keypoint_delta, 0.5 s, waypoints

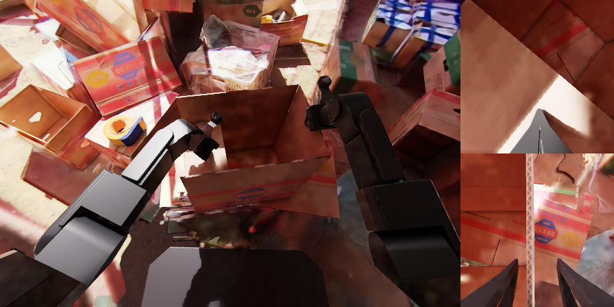R 265 498 413, -7 88 46, 99 -1 16, 44. L -65 594 365, 30 92 26, 75 -6 -66, 0. Base. Camera 1073, 1 86 51, 100 -1 0

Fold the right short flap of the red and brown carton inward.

R458502496484503482493511485 L506504500500500498500500498
